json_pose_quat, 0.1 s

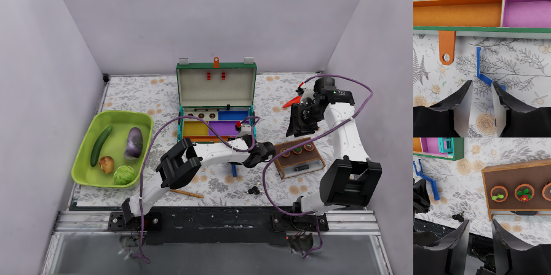R 278 -279 191, 31 30 -90, 8 -95 -29, 28. L 255 -57 54, 65 28 -71, 8 -95 -30, 27. Camera -209 11 972, 51 3 -86, 1 -100 -3
{"right": {"position": [0.278, -0.279, 0.191], "rotation": [0.149, -0.975, -0.015, -0.163], "gripper": 0.028}, "left": {"position": [0.255, -0.057, 0.054], "rotation": [0.156, -0.924, 0.017, -0.350], "gripper": 0.027}}

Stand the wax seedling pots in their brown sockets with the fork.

{"right": {"gripper": 0.027}, "left": {"position": [0.261, -0.050, 0.048], "rotation": [0.165, -0.922, 0.021, -0.349]}}
